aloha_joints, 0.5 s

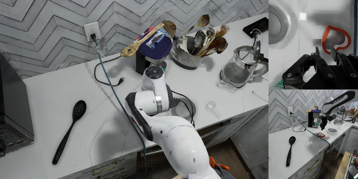R joints -9 -10 -8 -134 -2 129 -14, 471 -152 103, 2 -3 -100, 6 100 -3, 36. Camera 68 146 1138, 44 -23 -87, -46 -89 0
[-0.161, -0.174, -0.144, -2.342, -0.028, 2.245, -0.243, 0.41]

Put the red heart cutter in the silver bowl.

[-0.131, -0.151, -0.175, -2.316, 0.006, 2.212, -0.278, 0.41]
